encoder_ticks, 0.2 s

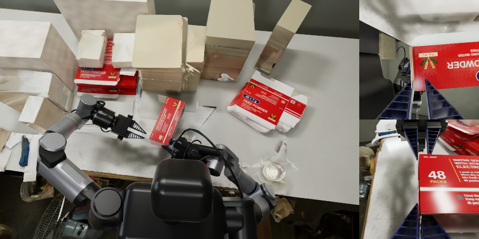R joints -19 -34 30 -138 -54 61 -104, 284 66 123, 26 86 -44, 96 -29 0, 5. L joints 99 144 80 -76 177 81 33, 323 161 154, -26 -87 -42, 96 -29 0, 23. Camera 44 -12 1175, 34 1 -94, 5 -100 1
1827,1658,2385,478,1435,2743,862,5,3179,3682,2954,1188,4061,2966,2420,23

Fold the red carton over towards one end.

1938,1682,2472,490,1517,2640,780,0,3168,3673,2956,1269,4061,3050,2413,23
